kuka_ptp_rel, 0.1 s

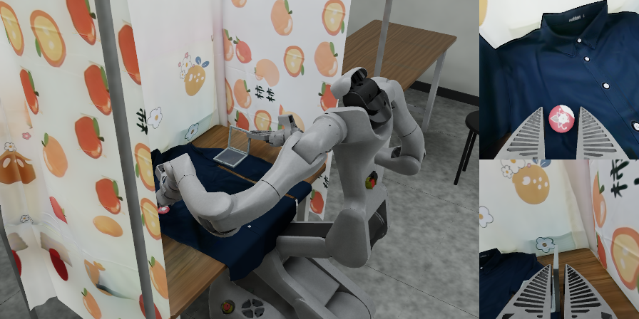R joints -107 -15 3 -133 28 -17 -9, 523 -242 106, 97 6 -23, 1 -98 -21, 22. L joints 46 70 33 -112 -87 53 20, 572 268 23, 54 -20 -82, -34 -94 1, 63. Camera -527 1276 1236, 49 -67 -56, -81 -59 0

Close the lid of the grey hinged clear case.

R: GRIP(24.0)
L: PTP_REL {A1 -0.01, A2 0.04, A3 -0.05, A4 -0.02, A5 -0.08, A6 0.05, A7 0.02}
L: GRIP(63.7)
